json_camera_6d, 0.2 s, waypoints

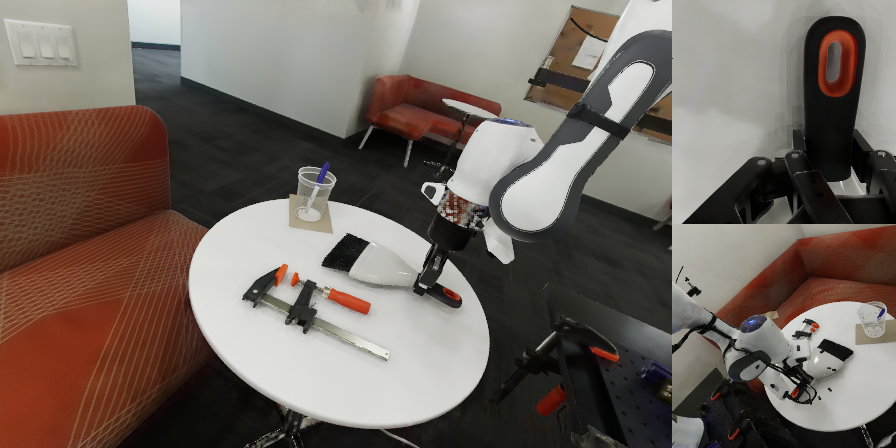R 179 126 677, -26 82 51, -38 40 -84, 36. Camera 424, 25 -82 -51
{"arm": {"position": [0.179, 0.126, 0.677], "rotation": [0.888, 0.408, -0.213, -0.382, 0.395, -0.835], "gripper": 0.036}}

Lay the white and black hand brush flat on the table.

{"arm": {"position": [0.179, 0.126, 0.677], "rotation": [0.888, 0.408, -0.213, -0.382, 0.395, -0.835], "gripper": 0.006}}
